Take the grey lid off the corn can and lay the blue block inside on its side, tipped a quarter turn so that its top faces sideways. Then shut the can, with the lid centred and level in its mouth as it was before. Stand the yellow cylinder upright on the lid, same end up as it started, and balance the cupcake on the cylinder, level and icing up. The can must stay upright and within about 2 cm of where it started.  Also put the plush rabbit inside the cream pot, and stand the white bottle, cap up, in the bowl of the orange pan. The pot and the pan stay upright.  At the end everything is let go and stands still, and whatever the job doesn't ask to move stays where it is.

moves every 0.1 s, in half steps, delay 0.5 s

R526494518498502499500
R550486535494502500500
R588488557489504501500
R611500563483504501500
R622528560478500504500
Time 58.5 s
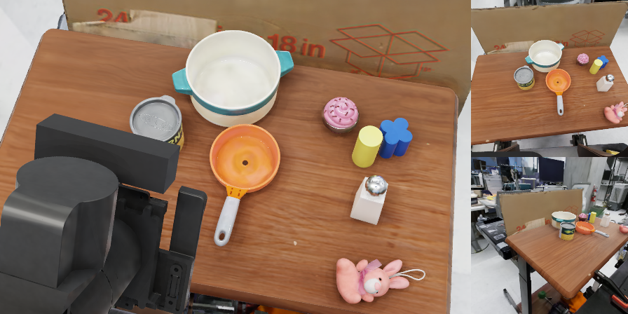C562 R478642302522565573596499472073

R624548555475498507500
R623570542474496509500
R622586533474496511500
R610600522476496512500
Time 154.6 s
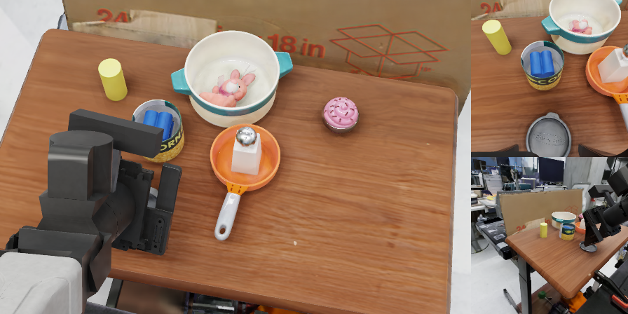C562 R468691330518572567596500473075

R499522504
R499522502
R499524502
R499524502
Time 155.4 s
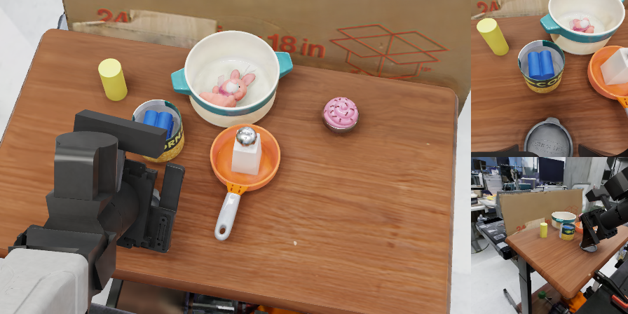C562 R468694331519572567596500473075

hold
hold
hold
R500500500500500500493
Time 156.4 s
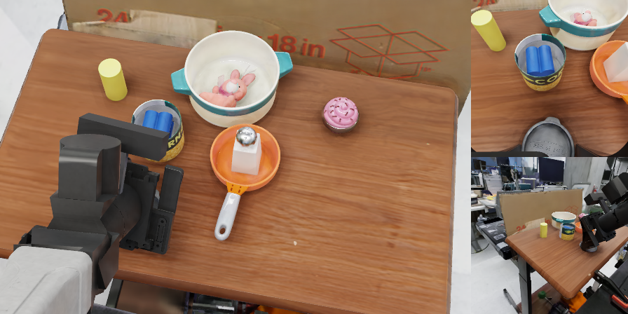C562 R468697331519573566596500473067

R500500500500500500493
R500484500502500499493
R500468500506500500490
R501442504509498498490
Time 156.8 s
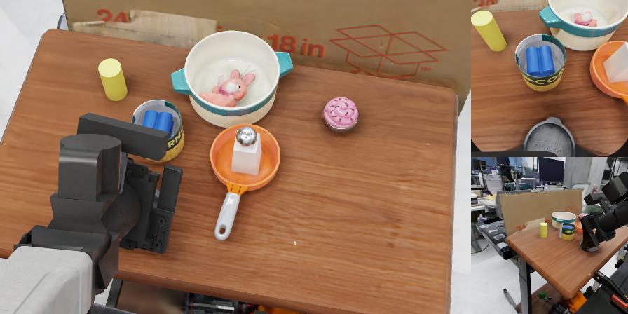C562 R468697331519573566596500473062

R500416508513498499490
R500390521511496499490
R502374536509496498490
R503372549498492499490
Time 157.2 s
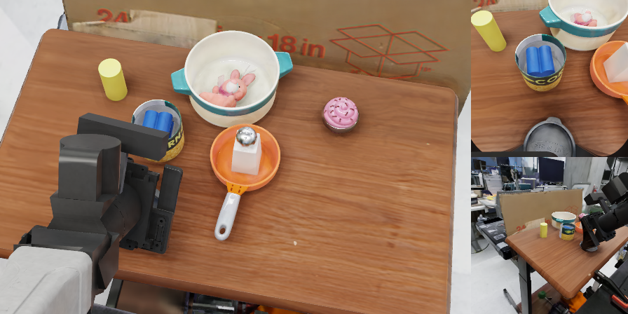C562 R468697331519573566596500473062

R501380546487490501490
R500406537470486502490
R497442524453482503490
R494496500440482506490
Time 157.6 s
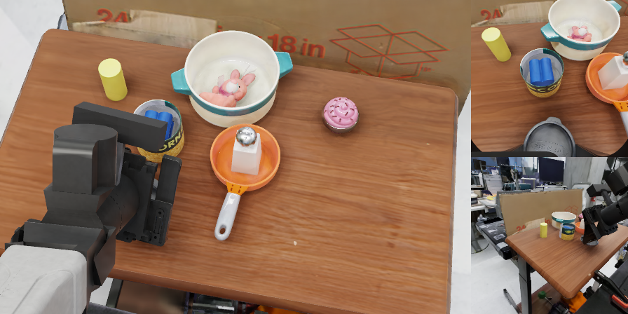C562 R468688333518570569596501473062

R493526481433482508490
R494554463440486507490
R495566459448488506490
R496566455459492505490
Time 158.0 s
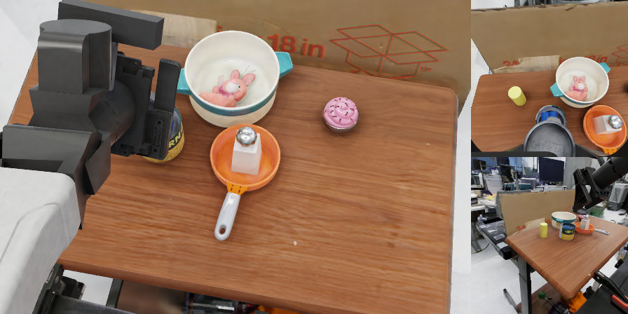C562 R470663349516566573597501477062

R498556470472494502490
R501540484485496502490
R502528492491498502490
R503524497494498500490
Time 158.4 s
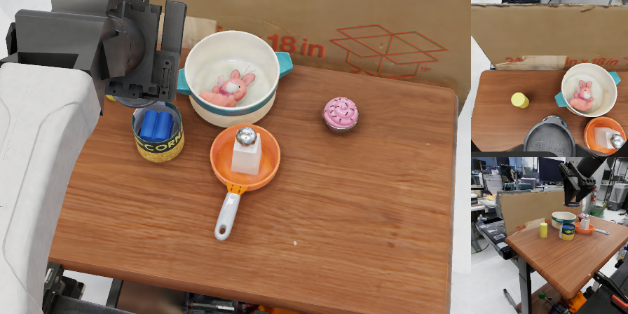C562 R470663356510580559599500484062

R502528499494498500490
R500526500
R500520500
R500512500
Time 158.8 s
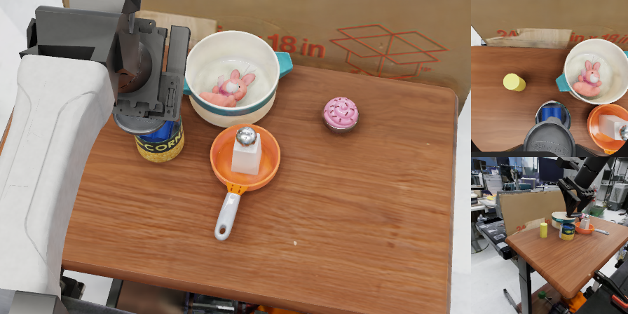C562 R470671352507587549599499486062

R500508500
R500508500
R501508498
R501508498
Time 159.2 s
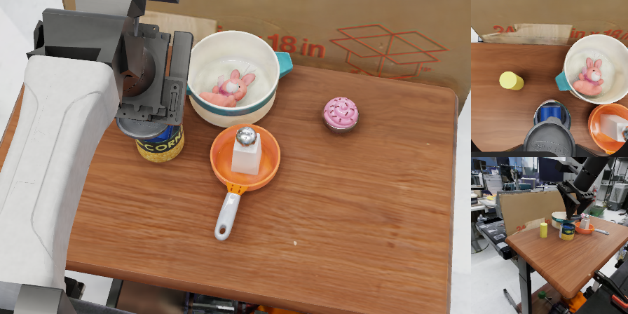C562 R471674352507588547599499486062

R501508498
R501506498
R501504498
hold
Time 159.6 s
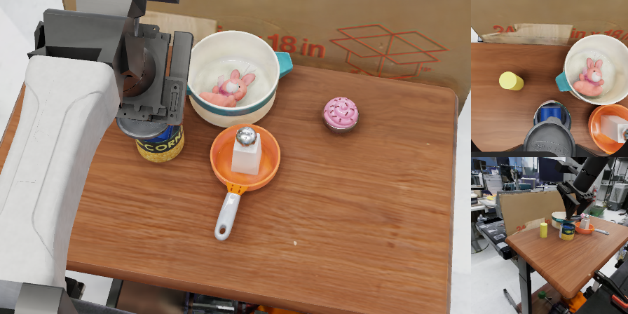C562 R471674353507588547599499486062

hold
hold
hold
R501504504
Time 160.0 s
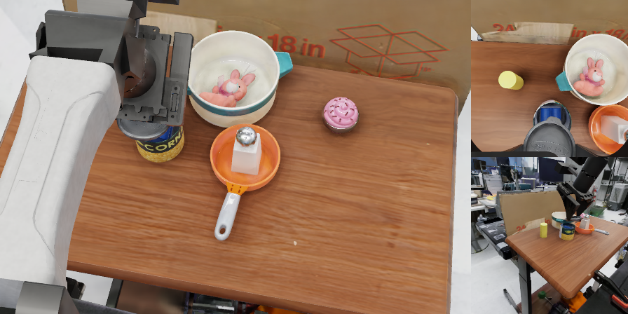C562 R471675352507588546599499487062

R503510511502502499490
R507516519504502499490
R509516526507502498490
R511516526509502498490
R511516526509502498490
R508514521506502500490
R505514518
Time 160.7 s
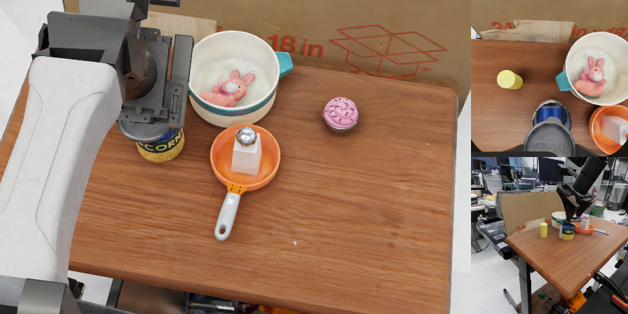C562 R471676353507589546599499487062

R502512513
R501510511502500501490
R500508508
R500508506
